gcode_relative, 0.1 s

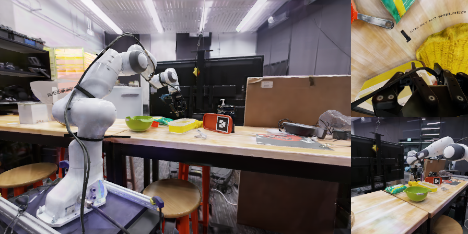R 723 -58 98, 0 -25 -97, 88 -46 12, 44. Camera -382 -568 234, 89 44 -13, 45 -89 1

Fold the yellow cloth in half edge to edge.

G91 G1 X-0.6 Y-1.1 Z-9.0 A0.1 B0.1 C0.0 S44.2
